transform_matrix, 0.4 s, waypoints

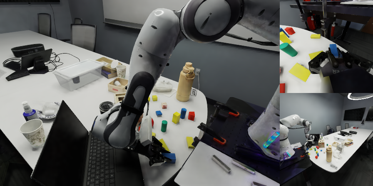R 284 201 24, -69 -53 -50, -61 79 0, 30. Camera 120 598 609, 54 -65 -54, -76 -65 2
matrix: -0.399 -0.609 -0.686 0.284 -0.307 0.793 -0.526 0.201 0.864 0.001 -0.503 0.024; gripper: 0.030

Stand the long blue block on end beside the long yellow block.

matrix: -0.429 -0.595 -0.679 0.284 -0.279 0.803 -0.527 0.202 0.859 -0.037 -0.511 0.042; gripper: 0.000
